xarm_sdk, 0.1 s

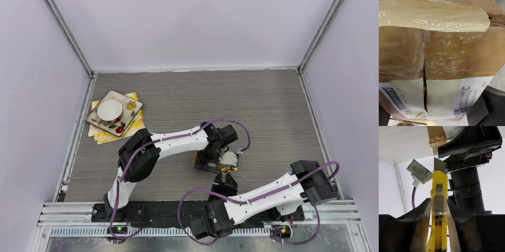R 89 -94 182, 77 -3 -64, 20 96 19, 24. L 210 -27 54, 9 -5 -99, -97 23 -10, 81. Camera -171 -2 956, 51 3 -86, 0 -100 -3
right.set_servo_cartesian([88.7, -94.3, 182.2, 163.8, 48.0, 156.1])
right.set_gripper_position(234)
left.set_servo_cartesian([209.7, -26.8, 54.4, -174.3, -1.4, -103.3])
left.set_gripper_position(790)

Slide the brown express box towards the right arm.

right.set_servo_cartesian([88.8, -94.6, 182.0, 163.9, 48.0, 156.1])
right.set_gripper_position(0)
left.set_servo_cartesian([211.3, -27.8, 55.3, -174.1, -1.5, -103.1])
left.set_gripper_position(681)
